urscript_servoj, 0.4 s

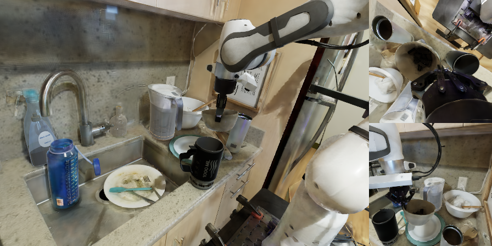R joints 1 -24 -15 -146 -13 123 -38, 396 -126 395, 2 -9 -100, -52 85 -9, 5. Camera 30 502 687, 59 -69 -42, -71 -69 13
servoj([0.0111, -0.4250, -0.2614, -2.5416, -0.2334, 2.1495, -0.6672])
rq_move(240)

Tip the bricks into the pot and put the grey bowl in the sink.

servoj([0.0207, -0.6302, -0.2132, -2.5980, -0.2663, 1.9744, -0.7286])
rq_move(254)
